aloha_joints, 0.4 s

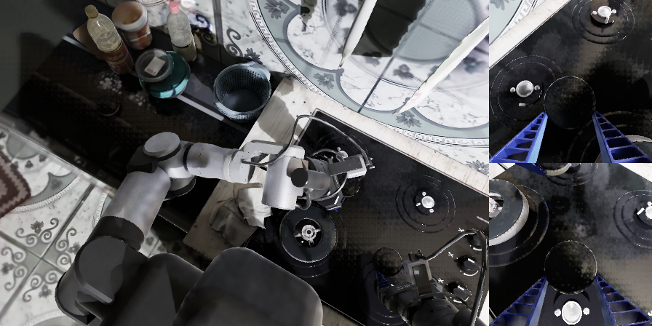R joints 19 -67 -31 -136 -90 69 -109, 307 -282 75, 46 45 -76, 70 -71 0, 62. L joints -66 28 -44 -106 46 80 62, 434 -92 75, 43 -48 -76, -74 -67 0, 62. Camera 115 3 959, 27 15 -95, 50 -87 0
[-1.155, 0.483, -0.763, -1.845, 0.802, 1.404, 1.076, 0.60, 0.333, -1.163, -0.544, -2.373, -1.565, 1.200, -1.904, 0.60]

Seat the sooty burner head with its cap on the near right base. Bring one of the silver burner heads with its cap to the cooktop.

[-1.213, 0.264, -0.860, -1.557, 0.710, 1.280, 1.124, 0.46, 0.333, -1.163, -0.544, -2.373, -1.565, 1.200, -1.904, 0.46]
